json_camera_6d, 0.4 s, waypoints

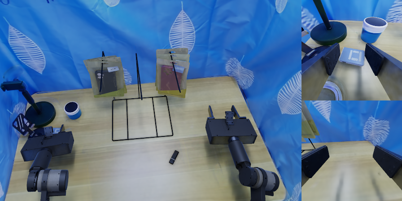R 284 37 912, -2 -63 77, 100 -1 1, 85. L -384 119 922, -16 -37 91, 98 -16 11, 46. Camera 867, 0 -58 -81
{"right": {"position": [0.284, 0.037, 0.912], "rotation": [-0.003, -0.773, -0.634, 1.000, -0.015, 0.013], "gripper": 0.085}, "left": {"position": [-0.384, 0.119, 0.922], "rotation": [-0.106, -0.915, -0.390, 0.981, -0.161, 0.112], "gripper": 0.046}}

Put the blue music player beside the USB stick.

{"right": {"position": [0.284, 0.037, 0.912], "rotation": [-0.003, -0.773, -0.635, 1.000, -0.014, 0.012], "gripper": 0.086}, "left": {"position": [-0.251, 0.127, 0.916], "rotation": [-0.012, -0.924, -0.383, 1.000, -0.009, -0.010], "gripper": 0.039}}
